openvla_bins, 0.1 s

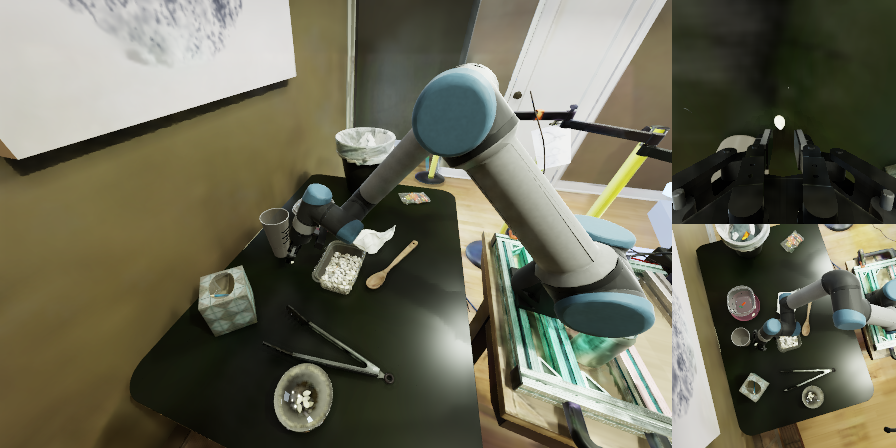R -162 114 855, -40 69 61, -13 61 -78, 22. Camera 643, -2 -79 -61

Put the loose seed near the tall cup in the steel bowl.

128 130 129 128 128 128 66
